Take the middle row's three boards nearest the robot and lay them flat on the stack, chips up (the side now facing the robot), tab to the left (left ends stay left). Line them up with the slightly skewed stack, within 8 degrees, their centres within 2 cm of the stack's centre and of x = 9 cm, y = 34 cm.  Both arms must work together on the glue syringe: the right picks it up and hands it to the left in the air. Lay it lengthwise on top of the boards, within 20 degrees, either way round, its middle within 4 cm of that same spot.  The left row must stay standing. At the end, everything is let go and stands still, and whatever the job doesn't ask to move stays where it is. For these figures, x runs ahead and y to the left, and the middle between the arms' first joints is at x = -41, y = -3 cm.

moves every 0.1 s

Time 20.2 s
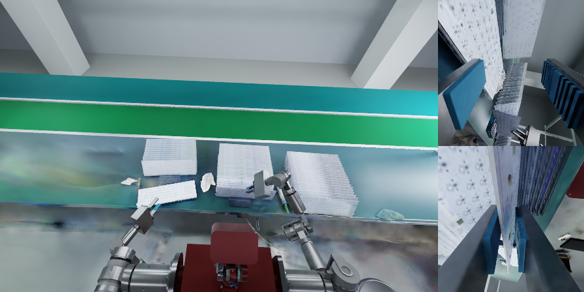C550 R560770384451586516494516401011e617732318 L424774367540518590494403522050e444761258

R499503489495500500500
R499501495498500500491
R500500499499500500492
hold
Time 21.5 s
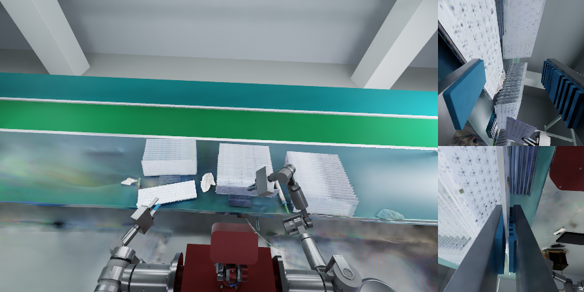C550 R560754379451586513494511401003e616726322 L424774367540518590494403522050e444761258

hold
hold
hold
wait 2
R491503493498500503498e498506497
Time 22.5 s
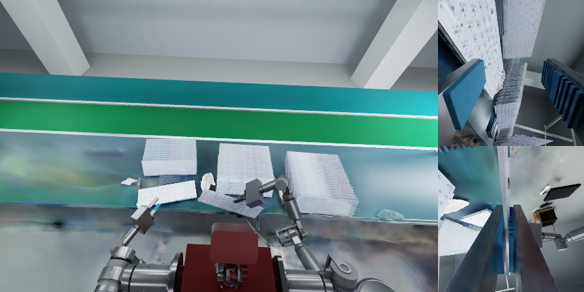C550 R534759359421560492490473404003e608741310 L424774367540518590494403522050e444761258

R437489439459510539498e475545446
R453479452458512537499e475538443
R470477468460512531499e478528445
R485482481468509524499e483518456
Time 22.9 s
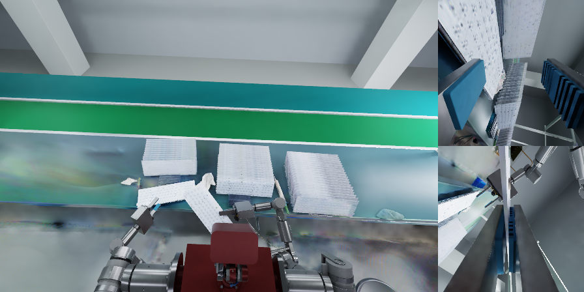C550 R516752342401509488502426433003e599756289 L424774367540518590494403522050e444761258

R494489492481506514499e490509473
R498497497493502505498e496503489
hold
hold
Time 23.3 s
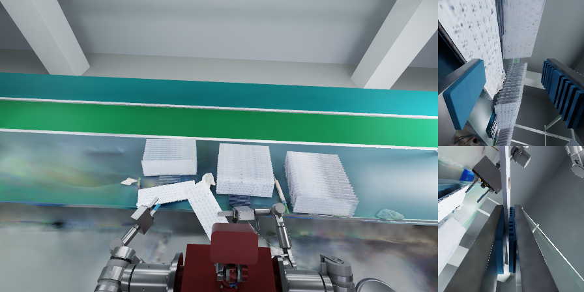C550 R514750340400495493509416446003e596758282 L424774367540518590494403522050e444761258

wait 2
L506499501500502501500e501500502
L523494502502509502500e500500507
L544487501506518504500e498501512
L560481497510525506500e498501517
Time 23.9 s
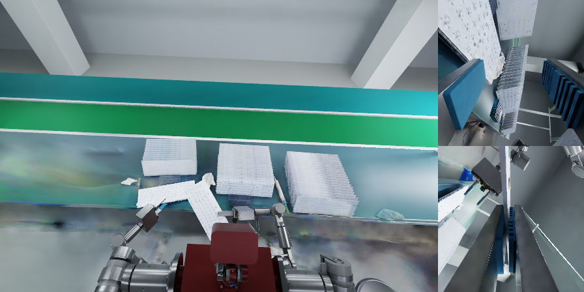C550 R514750340400494493509416446003e596758282 L438770366556515582503401516050e444761263

L570477489514530508500e498500521
L573474479517534509500e497500524
L568474469519536510500e496499526
L559477461520536510500e496498527
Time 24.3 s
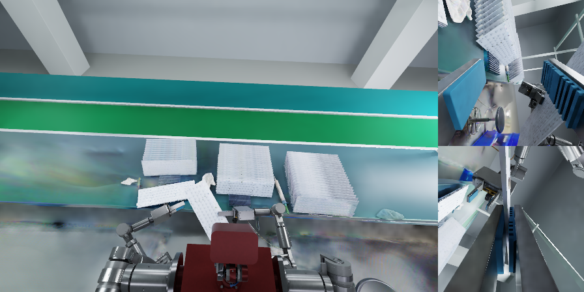C550 R514750340400494493509416446003e596758282 L468760354589508546518403483050e443761273

L547482456521534509500e496497525
L535487455520532508500e497496523
L522492461517527506500e497496520
L512495470513520504500e498497514
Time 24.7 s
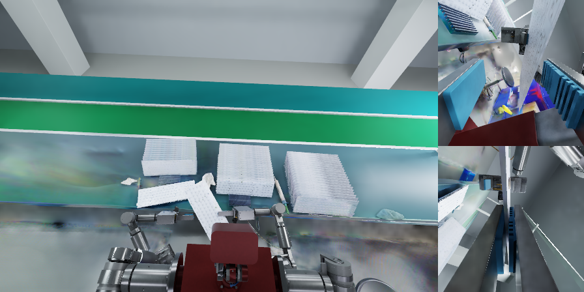C550 R514750340400494493509416446003e596758282 L481755336599511506512414450050e442759282

L505497483507511503500e499498508
L502499494503504501500e500499503
hold
hold
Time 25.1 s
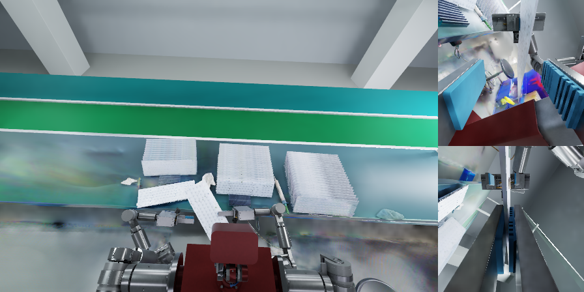C550 R514750340400494493509416446003e596758282 L482755333599512499510417445050e442759284

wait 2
L510489509
L521479517
L519480515500500500486
L514486510500500500486e492502501
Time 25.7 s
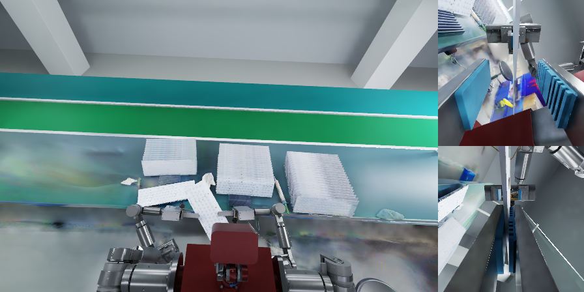C550 R514750340400494493509416446003e596758282 L488749337599512499509417445040e445757288

L507493505500500500460e488504496
L501499500500500500463
L500500500500500500488
hold
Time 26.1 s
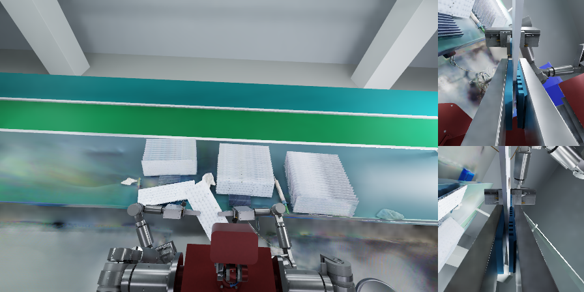C550 R514749339400494492509417445003e596758282 L490746339599512499510417446003e442758287

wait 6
R500499500500500500520
R500500500500500500520
R506494505501500500535
R513487510501500500529e521499511
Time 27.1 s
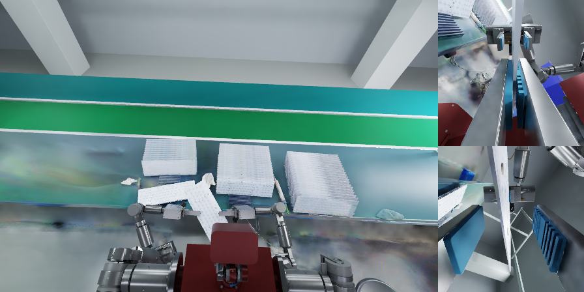C550 R516747341400494492509416446047e597757284 L490747339599513499510417445003e442758287

R521479516501500500507e528497518
R526474519
R516485512
R504497503
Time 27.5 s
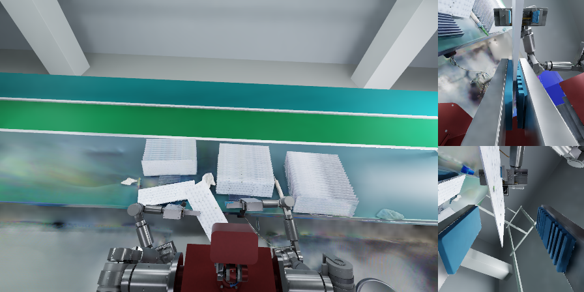C550 R524739347400494493509417445050e605756291 L490747339599513499510417445003e442758287

hold
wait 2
L497502507497496499498e500501498
L486507527489485498498e500501495
L469515550479472497498e501502491
